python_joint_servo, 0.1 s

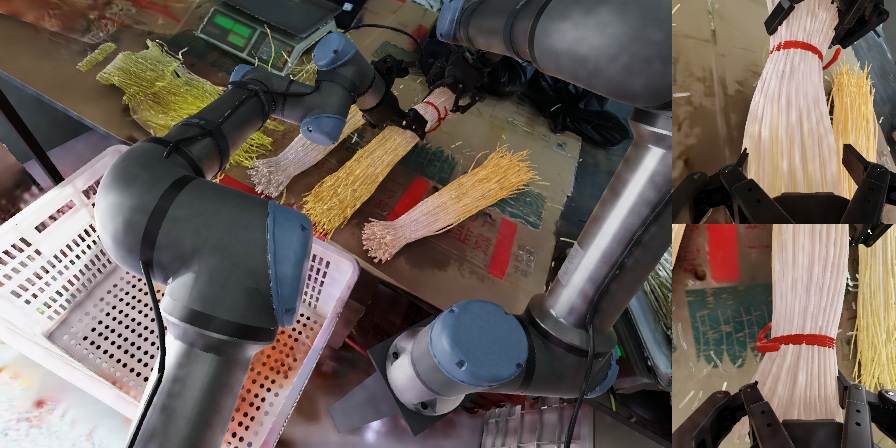R joints -120 -118 -89 -67 107 -149, 523 -677 109, 10 29 -95, 88 43 22, 64. L joints -133 -155 -42 -48 49 5, 467 -553 100, -22 -70 -68, -78 -29 55, 87. Camera 9 1 690, 42 -38 -83, -46 -87 17
right.servo_j([-2.092, -2.056, -1.556, -1.165, 1.875, -2.592])
right.gripper.move(0.064)
left.servo_j([-2.329, -2.704, -0.727, -0.833, 0.859, 0.083])
left.gripper.move(0.087)

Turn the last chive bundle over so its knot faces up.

right.servo_j([-2.041, -2.083, -1.476, -1.297, 1.746, -2.508])
right.gripper.move(0.025)
left.servo_j([-2.371, -2.659, -0.777, -0.776, 1.044, 0.114])
